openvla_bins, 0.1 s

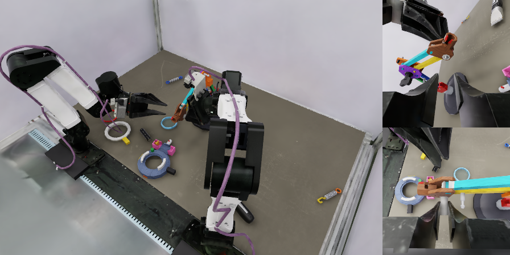R -8 -40 848, -76 -3 65, 51 -64 57, 13. L -103 -64 882, 88 30 -35, -20 93 29, 29. Camera 776, -1 -68 -73

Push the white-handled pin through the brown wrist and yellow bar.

128 128 128 128 128 128 0 127 125 129 115 123 132 83
